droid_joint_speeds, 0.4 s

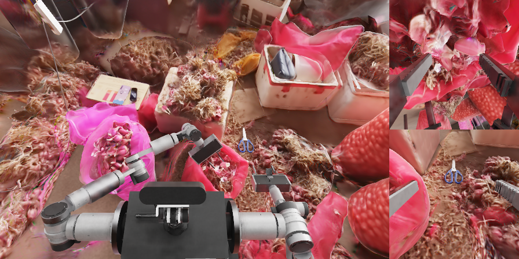R joints 66 -68 -67 -138 28 65 1, 320 -418 330, 79 -4 -61, -1 -100 5, 92. L joints -143 -127 151 -29 -62 66 -77, 360 -191 288, -23 -54 -81, 47 -79 39, 56. Camera -94 -40 1437, 50 -2 -86, -1 -100 2

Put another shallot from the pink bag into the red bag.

[0.00, 0.00, 0.00, 0.00, 0.00, 0.00, 0.00, 0.00, 0.01, 0.02, 0.00, -0.09, 0.03, 0.03, -0.03, 0.39]
